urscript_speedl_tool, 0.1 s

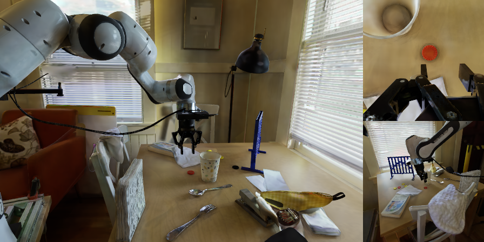R 33 344 866, 5 97 -23, -98 0 -21, 48. Camera 440, 0 23 97, 100 -2 0

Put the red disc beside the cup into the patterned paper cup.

speedl(in_tool([0.002, 0.002, 0.036, -0.02, -0.04, 0.02]), a=5)
rq_move(114)
